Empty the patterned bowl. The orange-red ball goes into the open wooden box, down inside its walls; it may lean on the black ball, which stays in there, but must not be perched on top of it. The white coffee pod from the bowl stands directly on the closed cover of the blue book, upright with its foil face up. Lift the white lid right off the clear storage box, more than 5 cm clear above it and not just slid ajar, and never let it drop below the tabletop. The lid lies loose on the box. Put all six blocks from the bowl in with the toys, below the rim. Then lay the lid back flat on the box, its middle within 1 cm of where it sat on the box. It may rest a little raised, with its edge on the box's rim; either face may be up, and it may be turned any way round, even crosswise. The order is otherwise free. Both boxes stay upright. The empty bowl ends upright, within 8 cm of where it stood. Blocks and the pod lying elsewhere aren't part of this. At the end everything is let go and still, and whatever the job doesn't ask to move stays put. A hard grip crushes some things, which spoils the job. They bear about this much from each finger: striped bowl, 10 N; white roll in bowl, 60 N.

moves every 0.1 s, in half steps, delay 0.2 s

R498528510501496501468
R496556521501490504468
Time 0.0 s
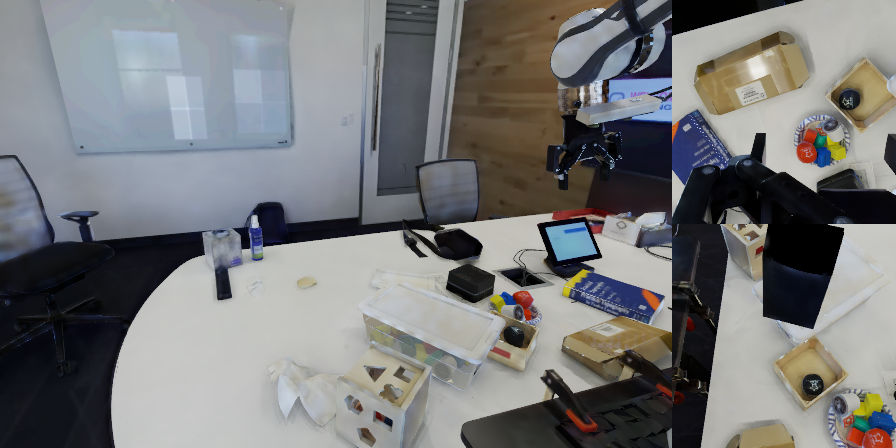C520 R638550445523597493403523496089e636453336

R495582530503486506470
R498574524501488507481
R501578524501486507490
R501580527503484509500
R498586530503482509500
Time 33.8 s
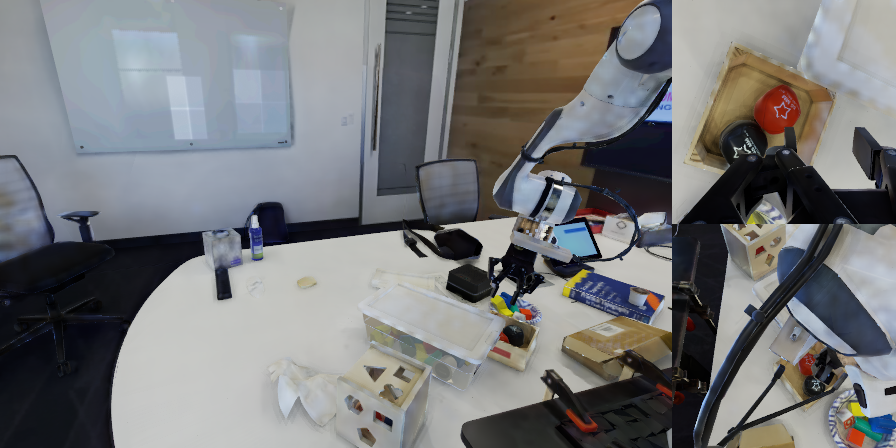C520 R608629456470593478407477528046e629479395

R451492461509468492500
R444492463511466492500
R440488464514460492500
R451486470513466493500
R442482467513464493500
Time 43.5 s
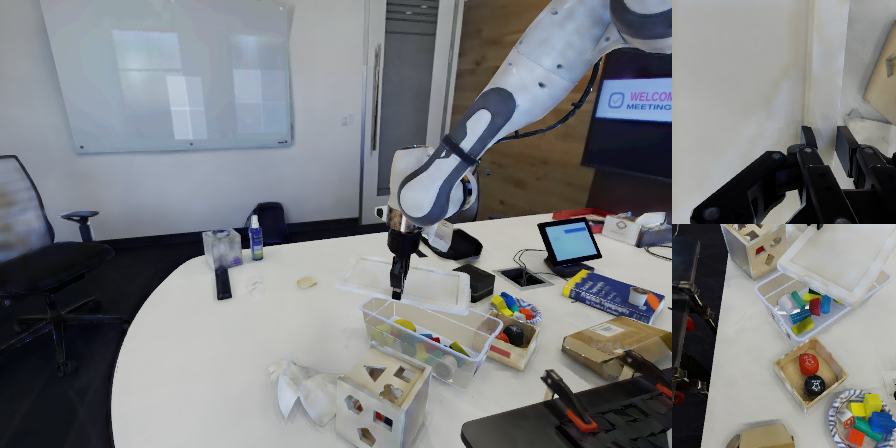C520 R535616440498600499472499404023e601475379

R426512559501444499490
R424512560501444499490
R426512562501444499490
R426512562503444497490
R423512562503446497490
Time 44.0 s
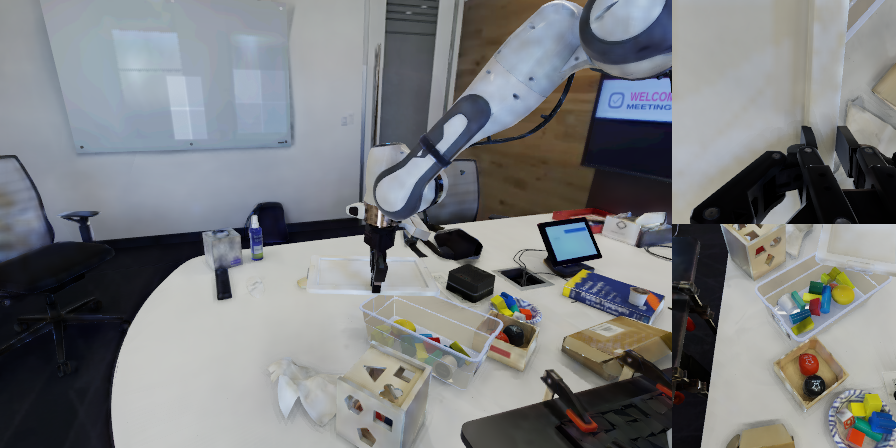C520 R522616447498600499508499400023e597482385

R423514562503446497490
R423514562503444497490
R424516563501444499490
R424516563501446499490
R430528560501452499490
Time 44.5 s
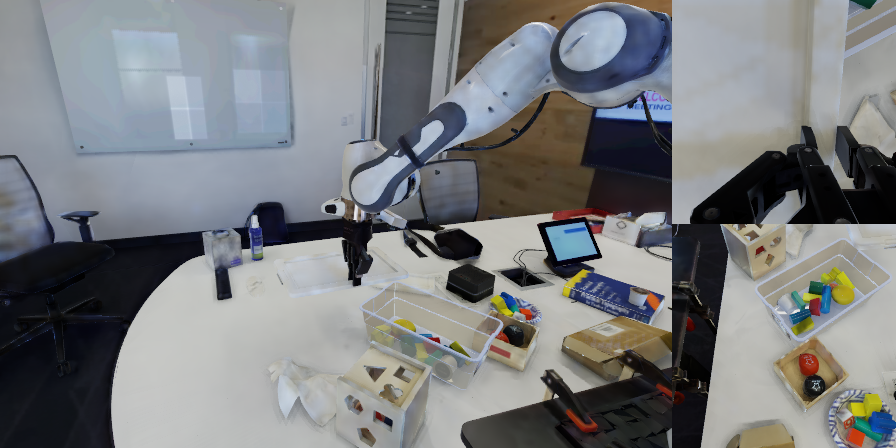C520 R509615455499600499543499410023e592492391

R437538556504458499490
R454540545504472499490
R471548534504484499490
R483548525504492496490
R489546520504494496490
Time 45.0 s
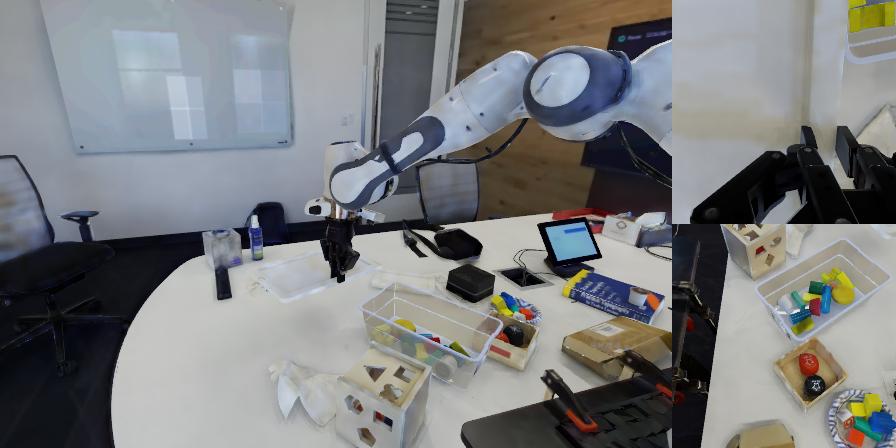C520 R500618461498600498563499423023e588504395

R491540517504496496490
R493534515506498497490
R493532515506498497490
R493530515506498497490
R493530515506498497490
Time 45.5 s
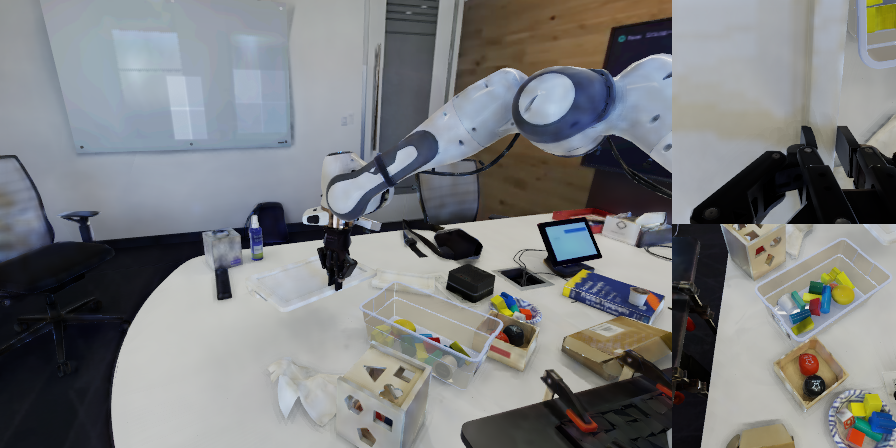C520 R500624461499600497565498424023e586509396

R493528515506498497490
R493524515507500499490
R494518517509500497490
R494516517509500497490
R494514517509500497490
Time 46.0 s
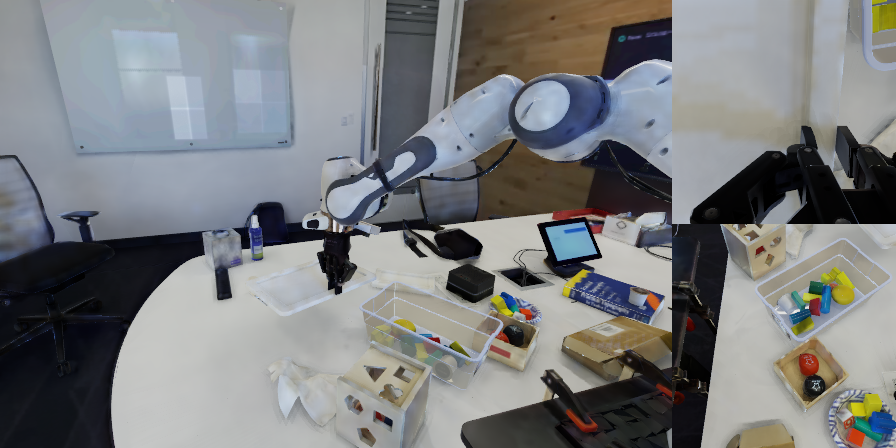C520 R500627461499600496565498424023e586511397

R493514515507500499490
R494512514507500499490
R496510513
R497506508
R497502506
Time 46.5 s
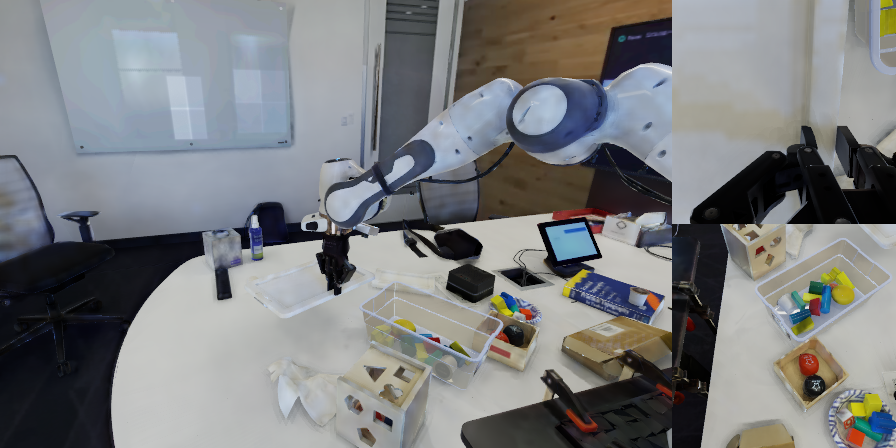C520 R499628463500600499566499425023e585513397

hold
hold
hold
hold
hold
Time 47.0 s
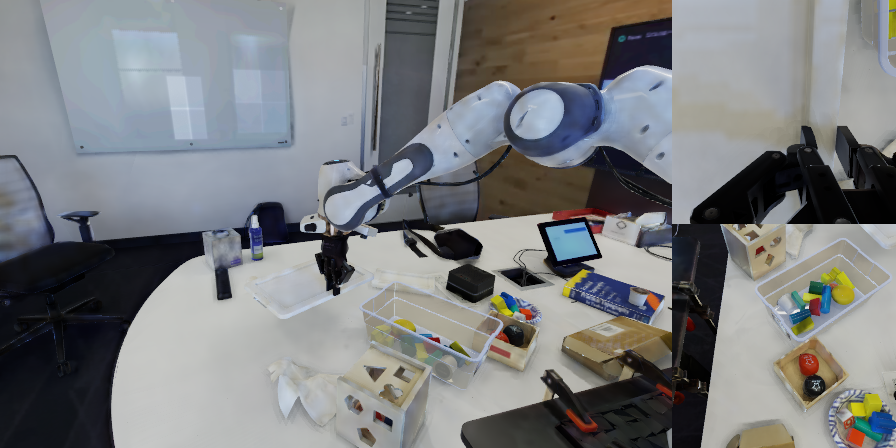C520 R498629464500600500566500424023e584515397

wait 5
R501528499
R500556500
R499584501
R496602504
R490608507
R487606510
R486580511
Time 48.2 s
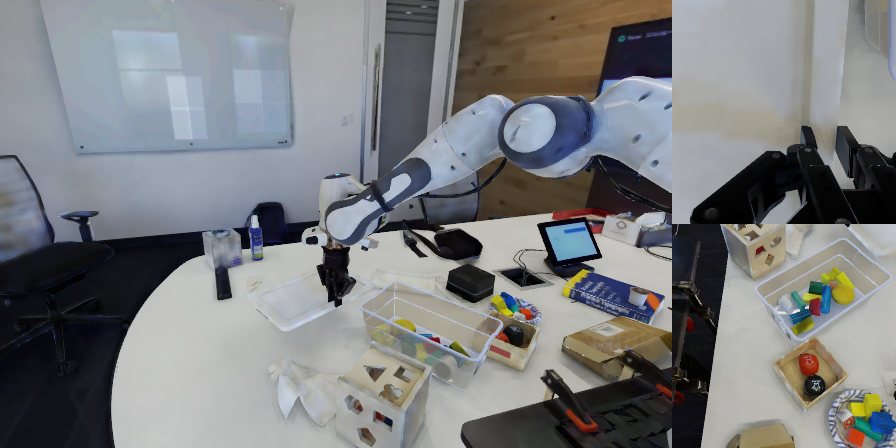C520 R500641463500600499565499424023e583521397

R487570513
R489560514
R490554513
R490546513
R491542511
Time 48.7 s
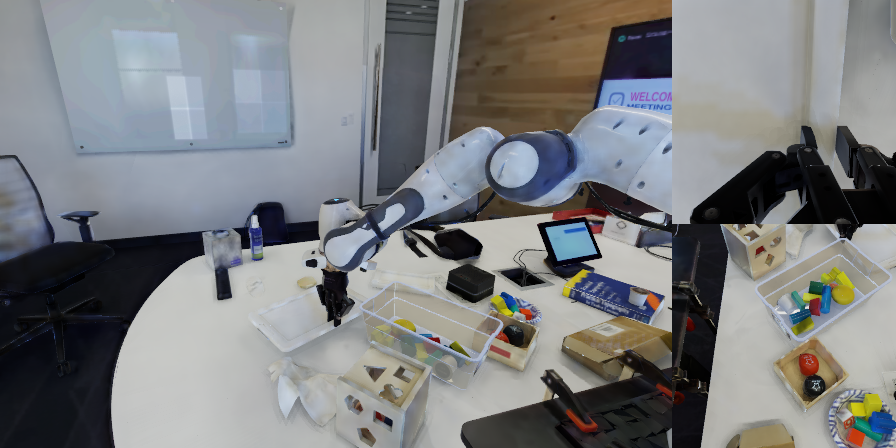C520 R499654463501600500565499424023e581532397

R493536510
R493532510
R494528508
R496526507
R496526507
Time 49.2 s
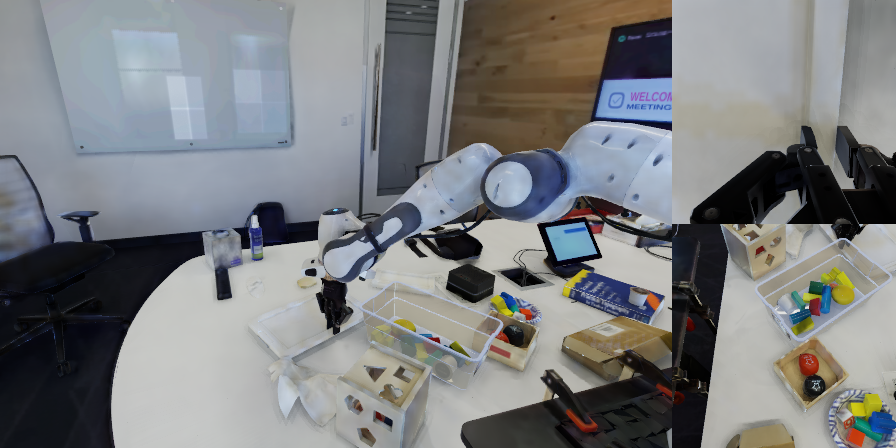C520 R499660463500600500564500423023e580539396

R497526506
R497522506
R499516504
R500510506
R500508506
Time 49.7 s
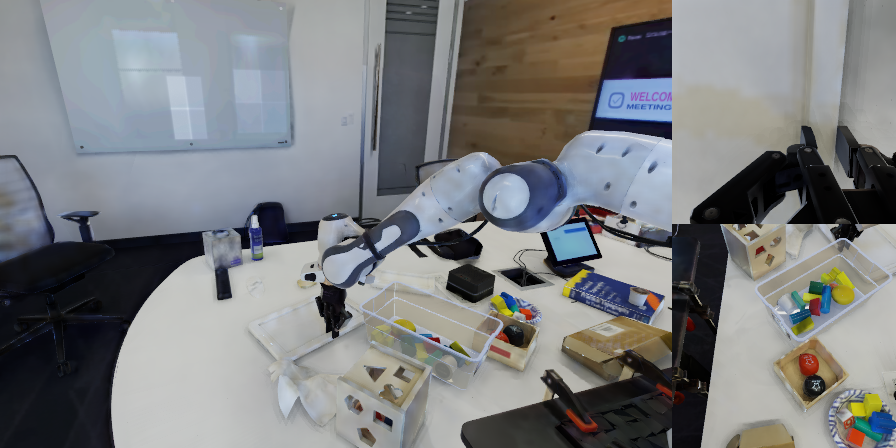C520 R498663463500600501564501423023e580543395

R501506504
R501506504
R501506501
R501504499
R503502497
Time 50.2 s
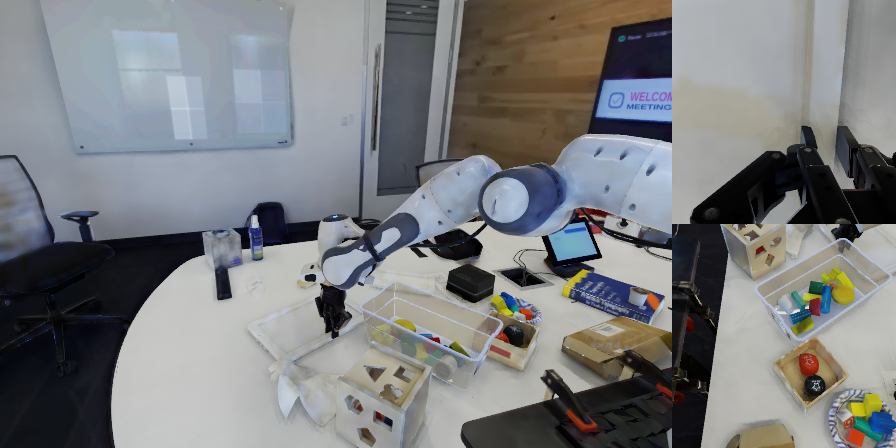C520 R498664464499600501565501424023e580544395

R501500496
R501500496
R501498496
R500498497
R500500497
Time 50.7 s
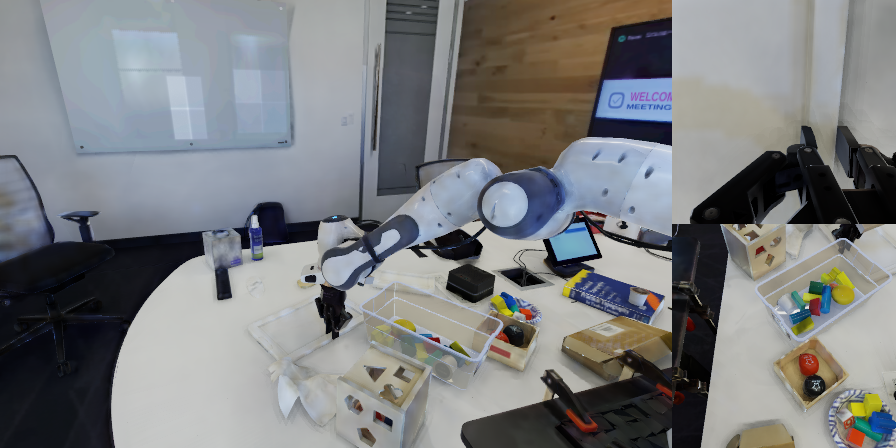C520 R498664464500600501566501425023e580546395

R501500496
hold
hold
R501500496499500499523
R501500496499500499523
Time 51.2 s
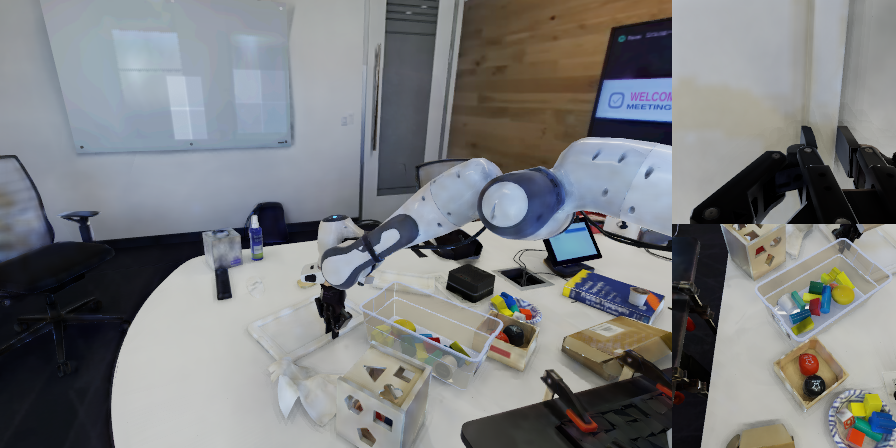C520 R498664464500600500566501425023e580546395

R501500496499500499523
R500498500500500500516
R500458503500500500507
R500418503
R501376501
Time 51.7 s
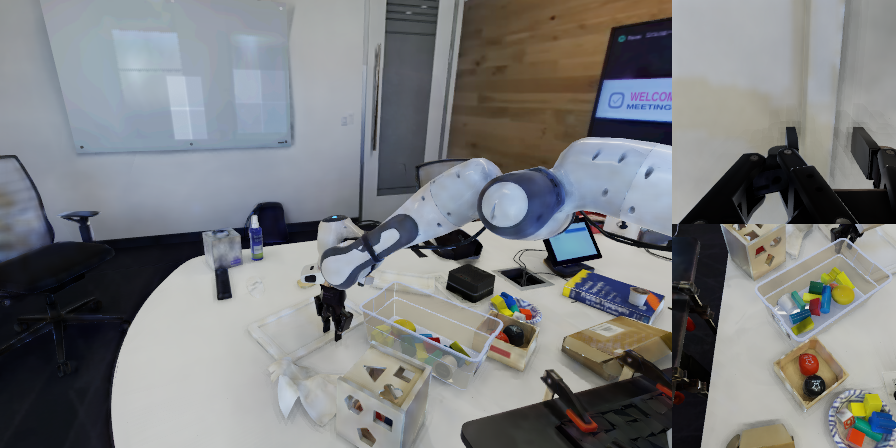C520 R498664464500600500566500424046e580543395

R507346496
R527342490
R545350486496504496500
R574386487494508494513
R595420488494512494513
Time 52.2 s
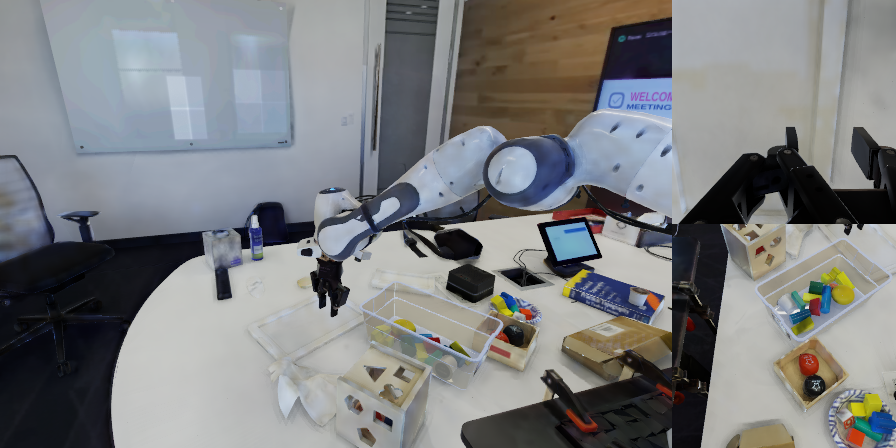C520 R496641468499600502566502425047e581529397

R592450488494512494511
R598472491496512496500
R598482494499514496500
R599486498500514497500
R572486496503512500500
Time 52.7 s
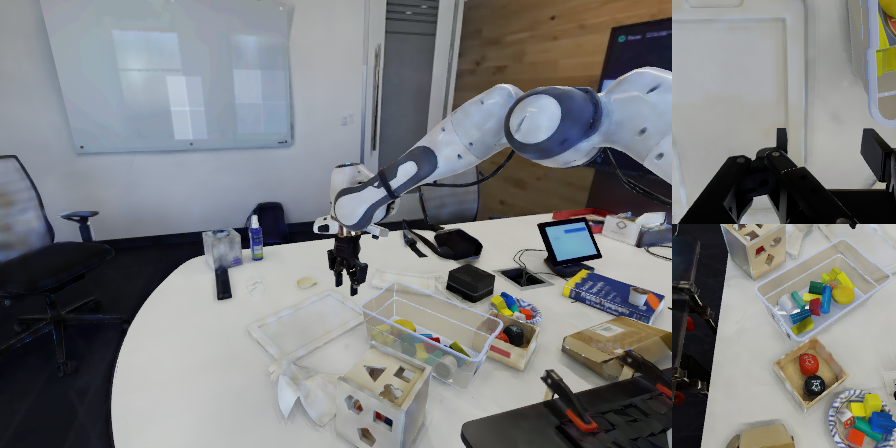C520 R511632470503600498562497422060e588513399

R574484501503512500500
R576484504503514500500
R588484506504514499500
R568484503506512500500
R571484503504512501500
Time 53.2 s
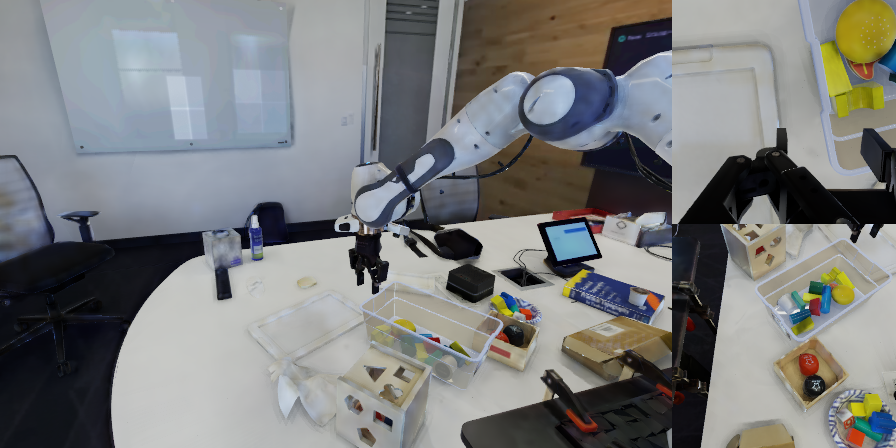C520 R526631473505600497557494418060e594506400

R574484504504512501500
R583486508506514500500
R565486503506512500500
R568486503504512501500
R572486505504512501500e541460499
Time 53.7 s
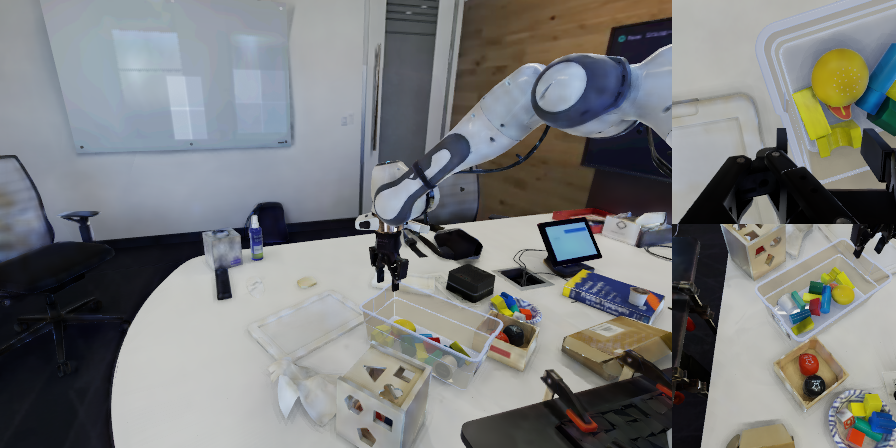C520 R541631477507600497552493415060e600502401

R582486509506512500500
R562486506506510500500
R566486508506510500500
R571486509506508500500
R582488512507510499500
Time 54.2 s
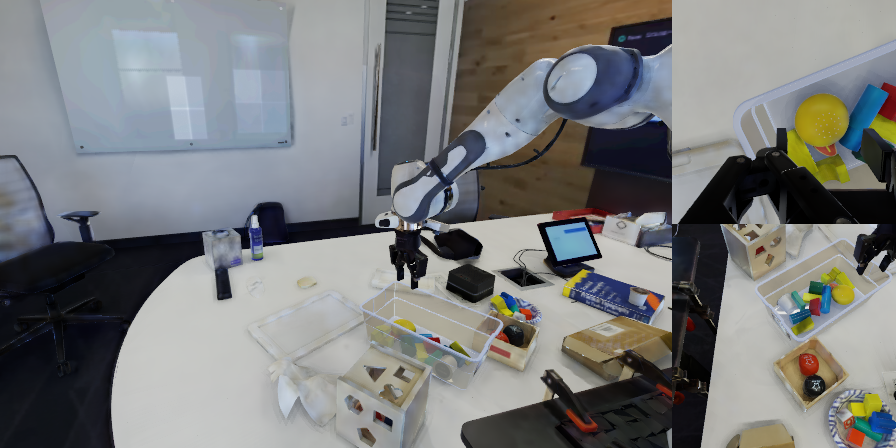C520 R554631480508600495546492411060e606499403

R564488508507506499500
R565488509506506500500
R568488509506506500500
R579488512507506499500
R562488509506504500500
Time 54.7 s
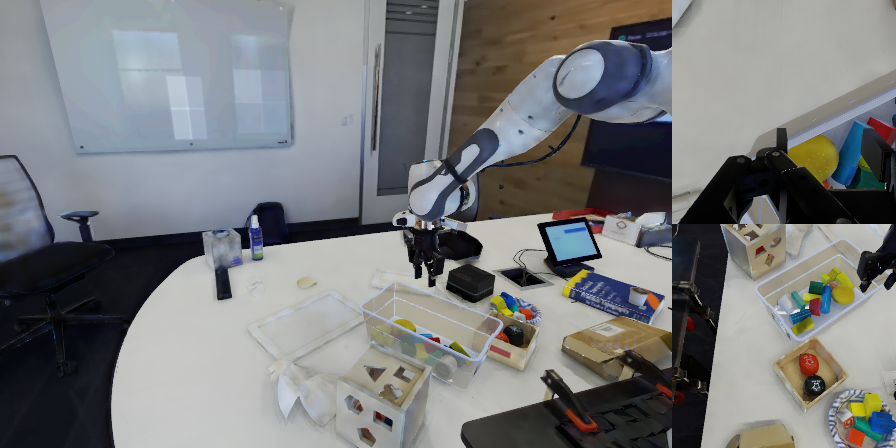C520 R568631483510599494539491408060e611496403

R565490509506504500500
R568490512506504500500
R579492515507506499500
R559490509506504500500
R561492510506504500500
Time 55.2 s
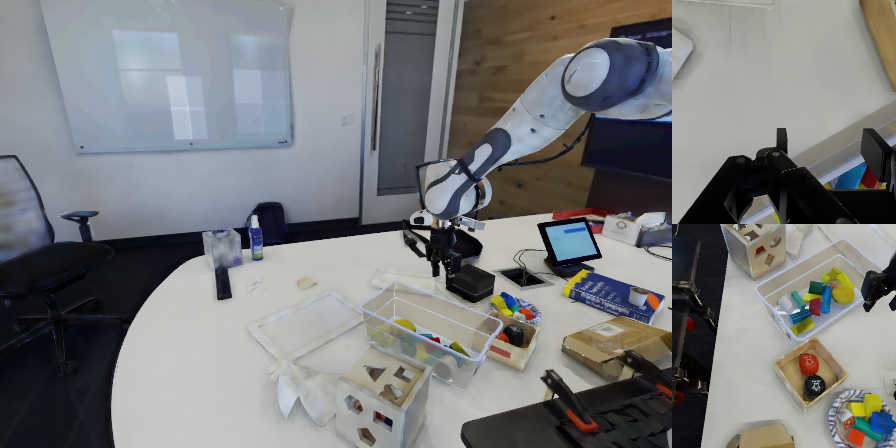C520 R585632487512599494533490406060e616495404

R565492512506504500500
R576492515506506500500
R558492510506504500500
R561492510506504500500
R564494513506504500500
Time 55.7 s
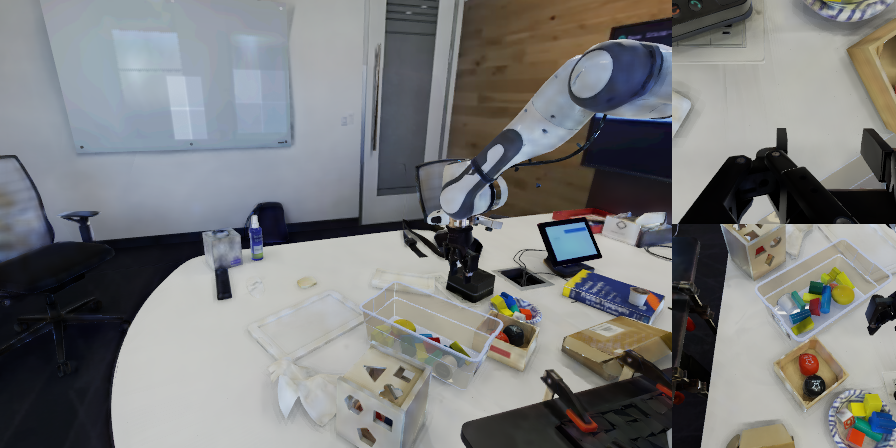C520 R598632490514599493527490404060e620495405

R573496515506506500500
R556494512506504500500
R559496515506504500500
R562498518506504500500
R570498523506506500500
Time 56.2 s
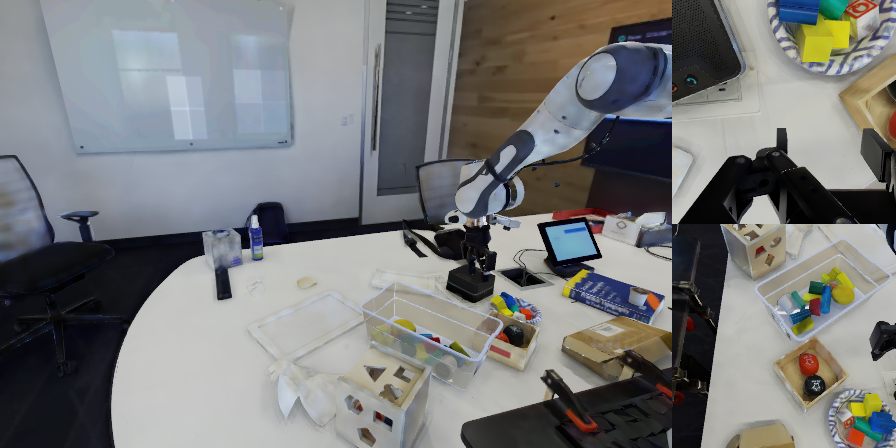C520 R613632493516598492521489403060e625495406

R554498520504504501500
R555500525506504503500
R551502526504504501500
R551506526506504500500
R545508526506504500500
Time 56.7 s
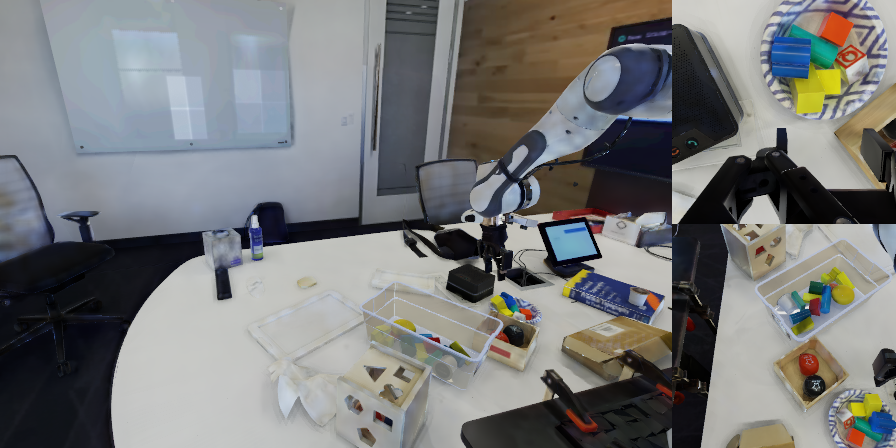C520 R625632495516598492517489402060e629496407

R531510523e524516510
R521514521504504501500e521520510
R515518521
R511518520503502500500
R507518518
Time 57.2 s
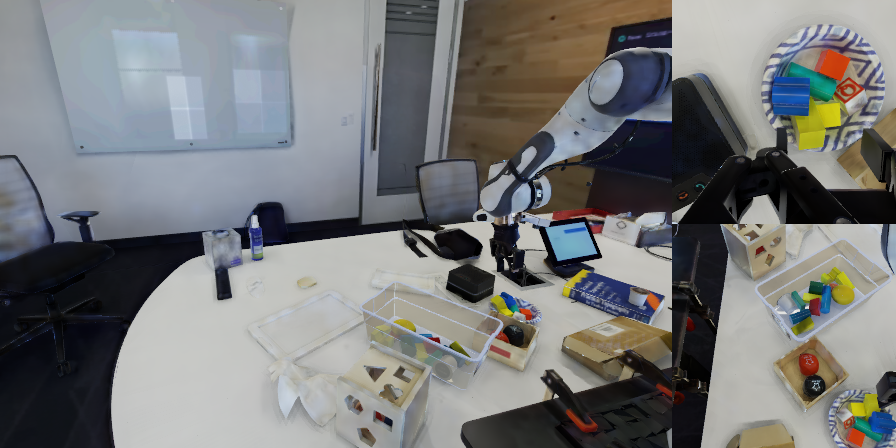C520 R634632497517598492513490401060e632497408

R507518518503502500500
R508516517
R510514516503504500500
R508512514
R501510513
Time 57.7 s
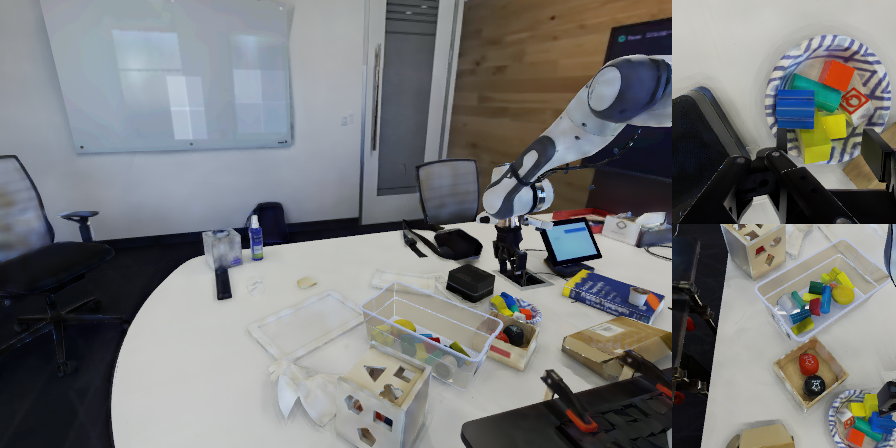C520 R637635498517598492511490401060e633499409

R497508511
R493506510
R493504510
R493504510
R494504508
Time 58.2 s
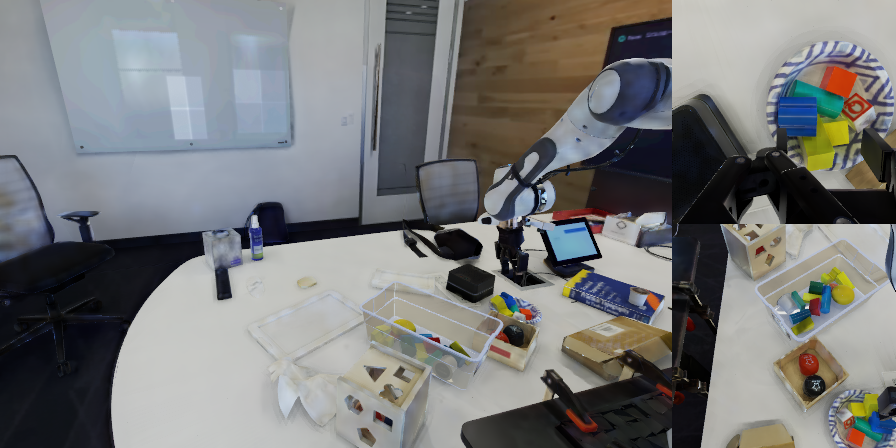C520 R638636499517598492510490401060e634500409

R494504506
R499502504
hold
hold
hold
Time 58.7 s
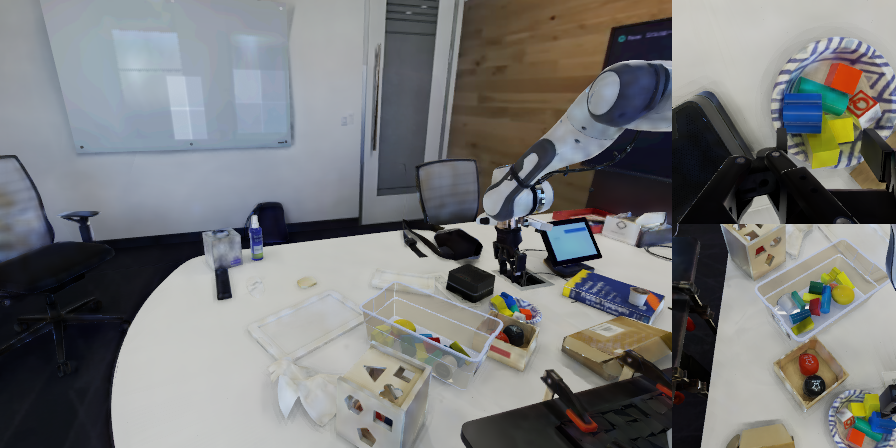C520 R637636499517598492510491401060e634501409

hold
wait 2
R497530500506500497500
R499560499510502499500
R497560497510502499500
R503564492507502499500
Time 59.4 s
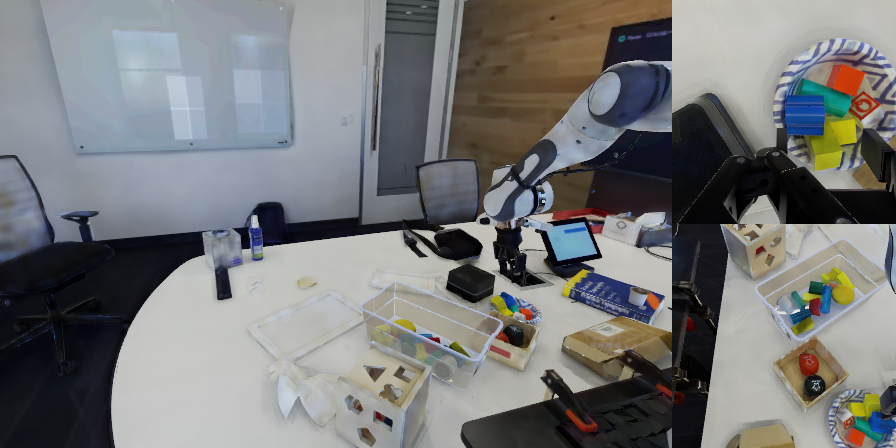C520 R637638500517598494509493401060e635502410

R510558493
R511536497
R511518500
R510504504
R510496507
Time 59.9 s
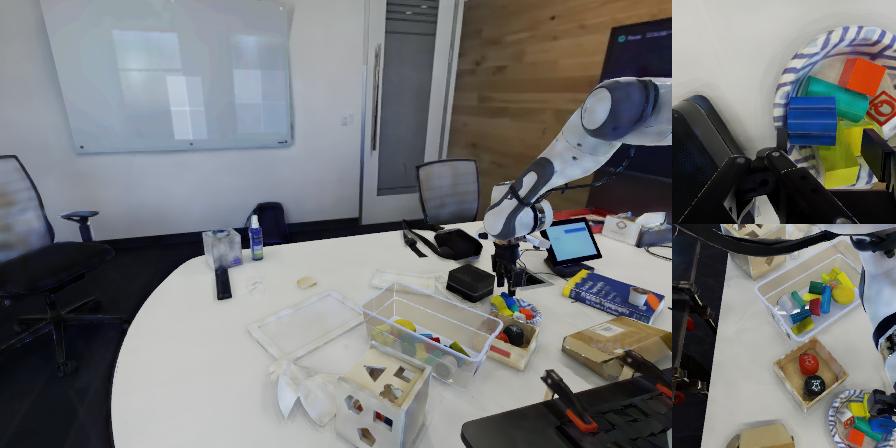C520 R636649499516599496508495400060e635507412

R508496506
R510496504
R510514502
R508532500
R507542499
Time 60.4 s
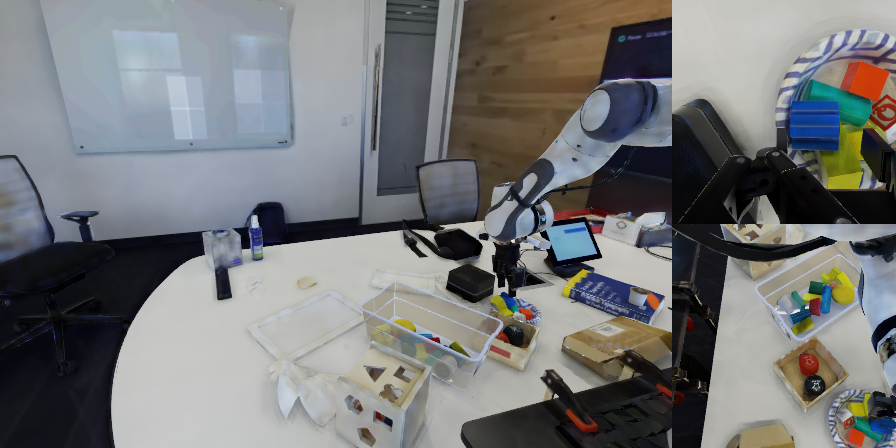C520 R638648499517599497508496400060e634508412

R507548499
R506536503
R503522506
R500508506501500499460
R500500506501500499460
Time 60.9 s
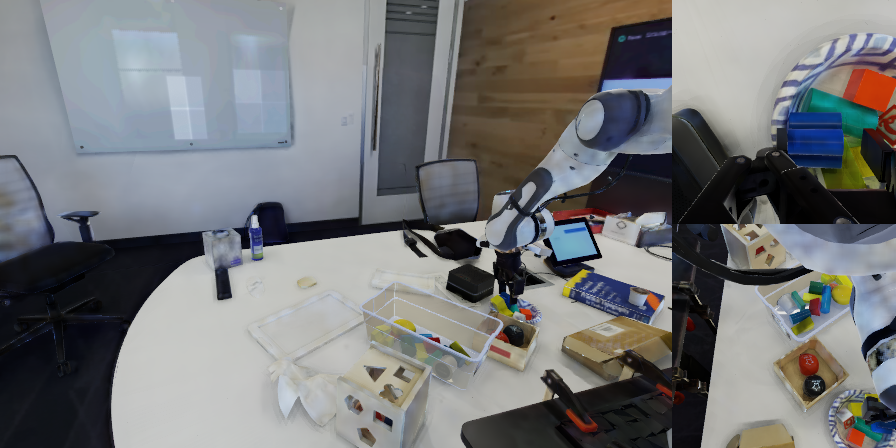C520 R639655498517598497508495400060e634511413

R499500504501500499460
R499500501500500500460
R500502500500500500460
R501502499500500500460
R501484499500500500460
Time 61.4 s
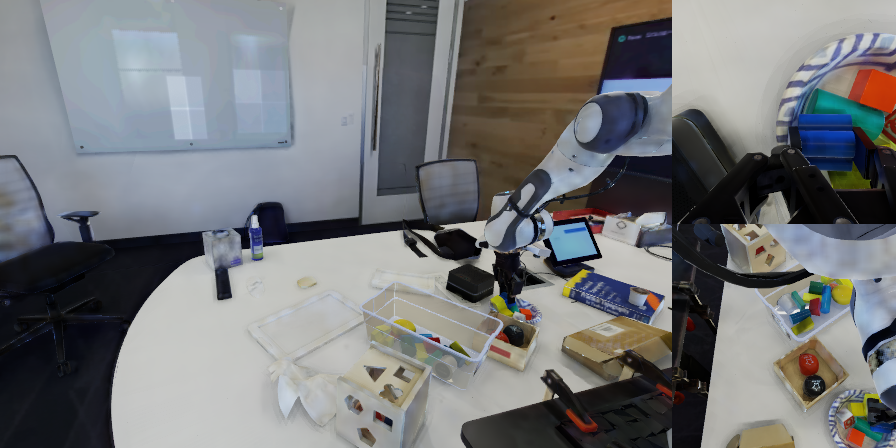C520 R639655499518598498508496400043e634512414

R499466499
R496442496
R490418490
R483396480
R476380464
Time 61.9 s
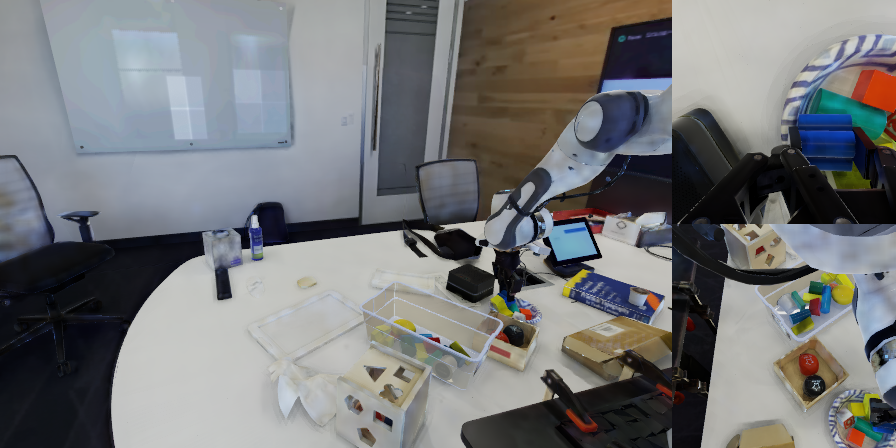C520 R638651502518598500508498400043e634509413

R482404456493500501490
R488432453492500500490
R492462455490502501490
R495482458491502503490
R495488463491502503490
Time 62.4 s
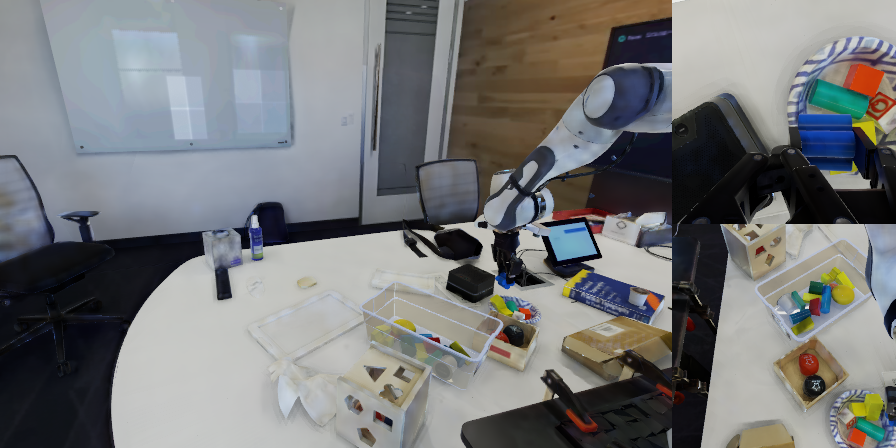C520 R636638502518598501509499400043e632501410

R496486467493502501490
R495484474494502503490
R495482483
R496488490
R499494496
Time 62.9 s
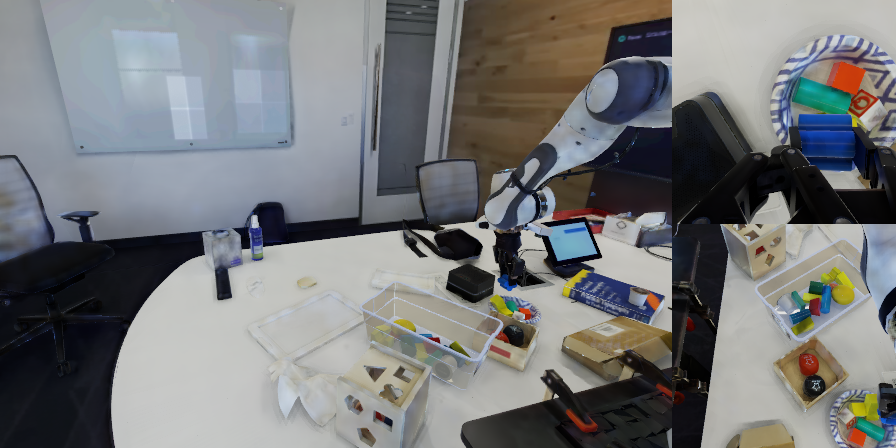C520 R635637498518598498509496400043e633498408

hold
R501506501
R500506503
R499506504
R497504506
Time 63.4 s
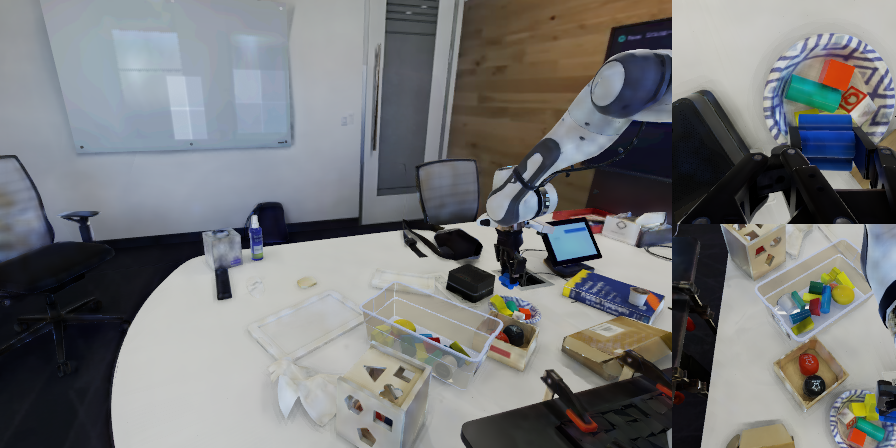C520 R636636497517598497508496400043e633497407

R499504507
R500504506
R500504506
R500504506
R475498491501498501490
R449490477503496506490
R428482461504496507490
R438478463504498504490
R437470456507500504490
R435464451507502504490
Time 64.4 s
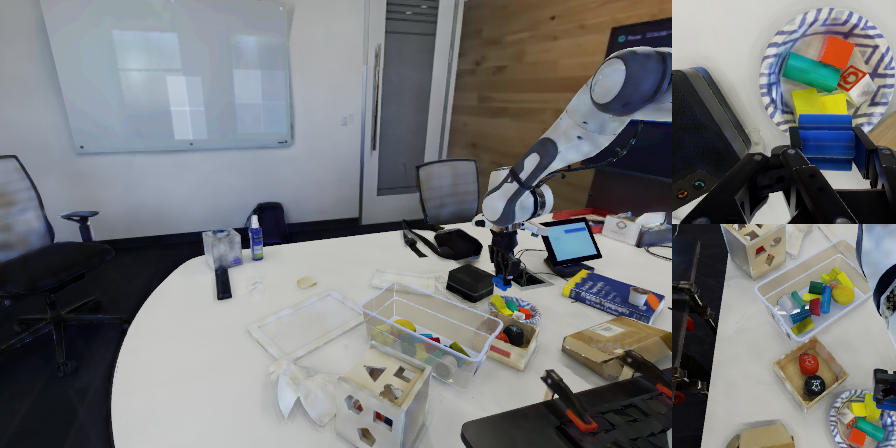C520 R627636494514599497510496401043e632495407

R428462444507502507490
R444466451506502506490
R442464450507502504490
R438464449508502506490
R428464444508502506490
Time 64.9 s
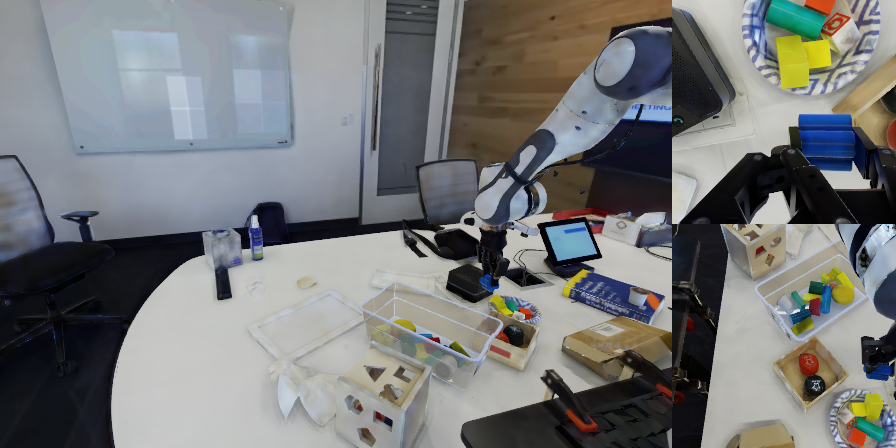C520 R615632487511599499512498401043e628489403

R442468453507504504490
R441466451506504506490
R438466451507504507490
R430464448507502507490
R445468456507502504490
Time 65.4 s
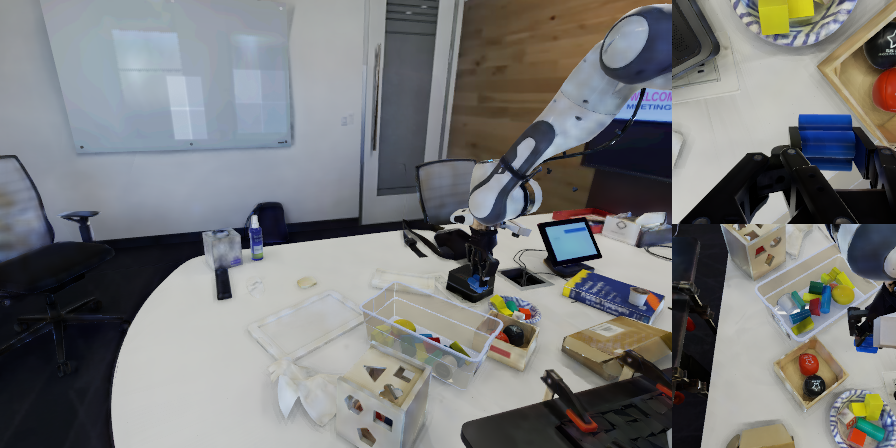C520 R602629479507600501513500401043e625484398

R441472454507504504490
R435476451508504506490
R426478447508504509490
R442480456507504507490
R442482456507504507490
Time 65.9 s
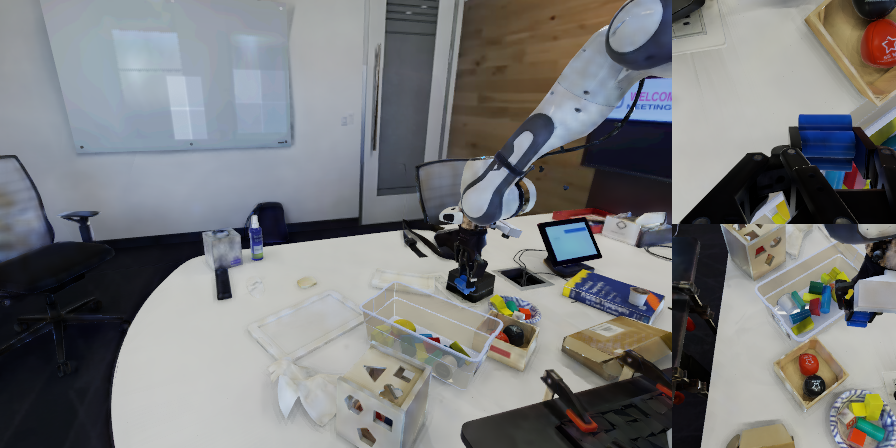C520 R589626472503600503514502401043e622480395

R440482456508502506490
R428484450507502507490
R441484457507502504490
R438484457507504507490
R435484457507504507490
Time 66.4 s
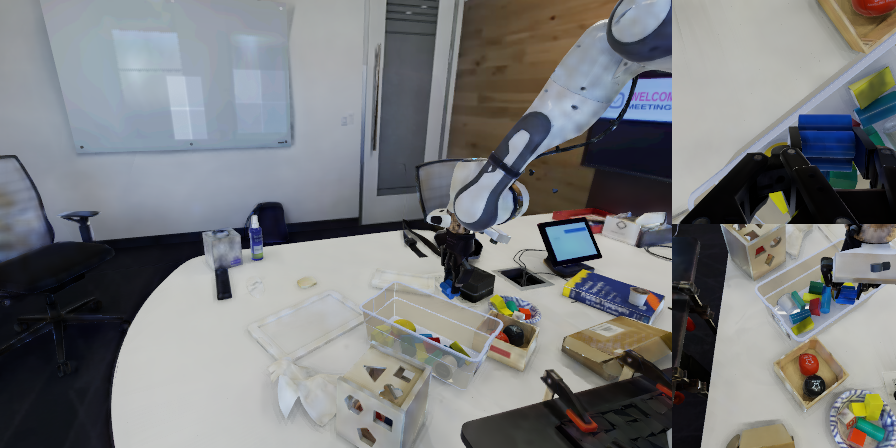C520 R576626464499600504516505401043e619478392

R428486453508504509490
R444486460507504507490
R442496458507502507490
R440506458507502507490
R444510463507504507490
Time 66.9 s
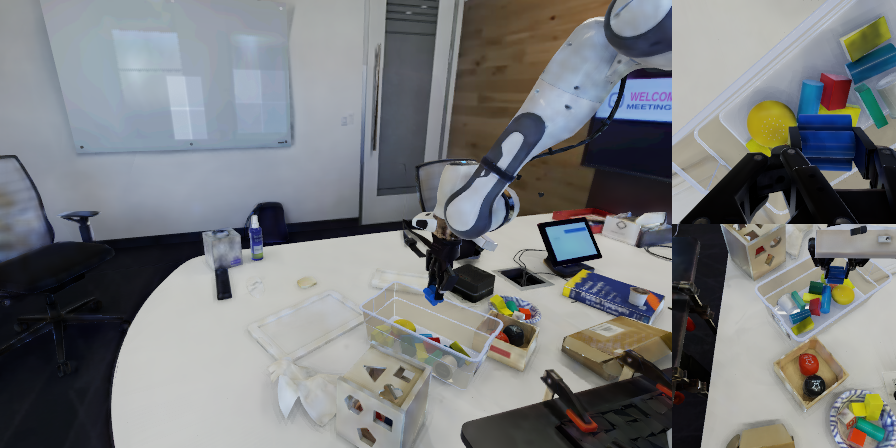C520 R564626456494600506516507402043e614478390

R459538473507504507490
R477566488508502509490
R493588499508502509490e474558545
R501602504506502506490
R501608507506502503490
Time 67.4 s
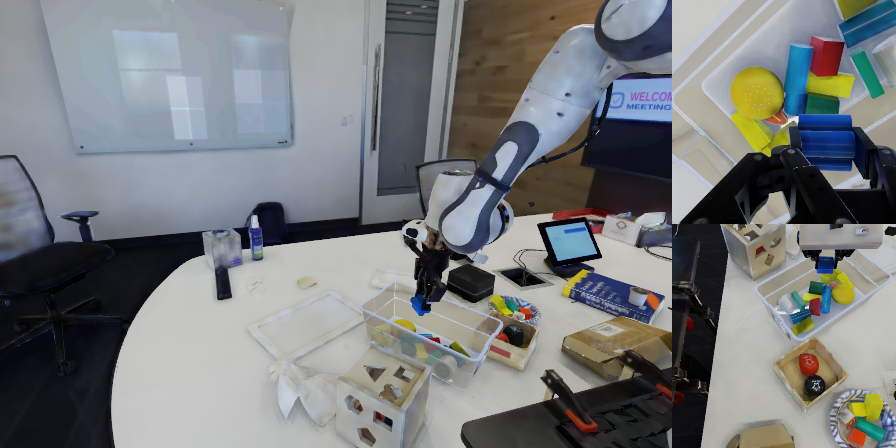C520 R556632450489599509516510402043e610481391

R496590516506502503490
R490574518507502501490
R487562518506502500490
R487540518506500500490
R489522517506500500490
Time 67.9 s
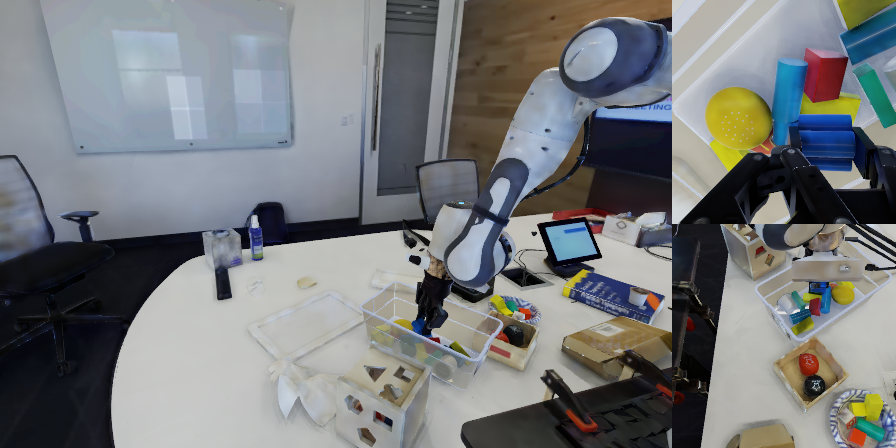C520 R558648449488599508515510402043e607491398

R491510517507500501515
R494502517506502500515
R496502516506502500515
R496502513506500500509
R497474508
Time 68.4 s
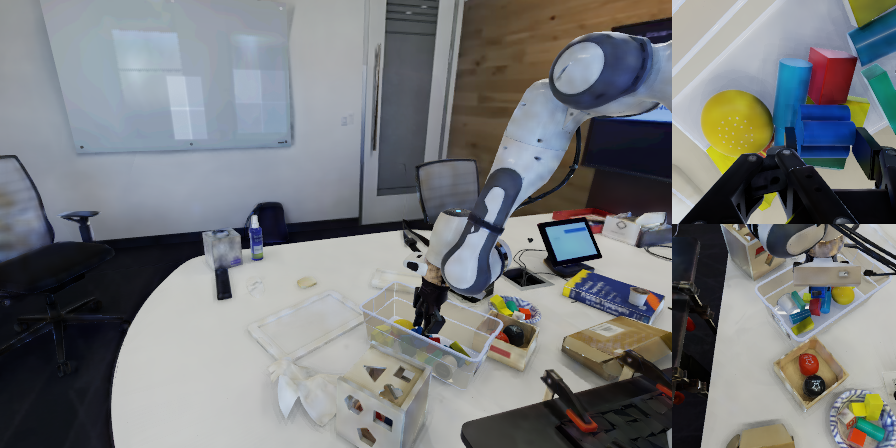C520 R557651450488599509515511402057e605494400

R499448504
R503418503497502494500
R510394499492502489500
R520378492480500480500
R528370489475500474500
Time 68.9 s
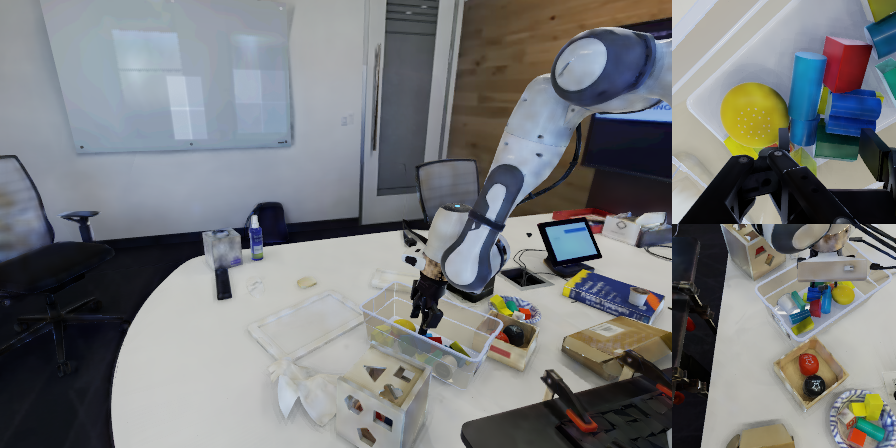C520 R555645453489599511515513402057e606491397

R526400489478502480500
R519434485485500487500
R513470479489498494500
R510492476490496498500
R509496477492498500500
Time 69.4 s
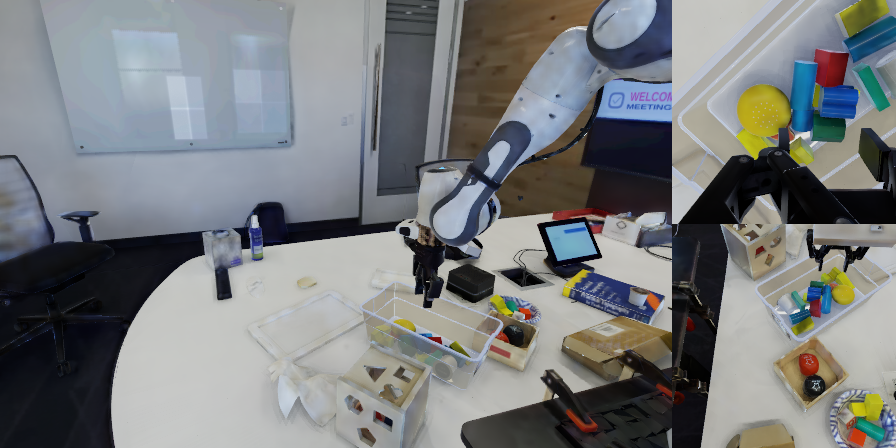C520 R558629455500600504514504401057e610481392

R507496479492498500500
R506494483493496501500
R504494487
R504492493
R504492496
